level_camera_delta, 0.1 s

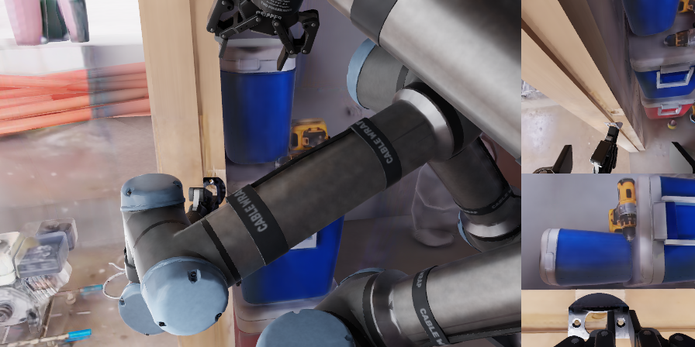R -99 376 770, 15 2 99, 1 100 -2, 16. L -18 106 706, -30 78 54, 95 26 16, 88. Camera 455, -1 38 92, 100 2 0

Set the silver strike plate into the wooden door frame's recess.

R506499516500500500484 L500500500
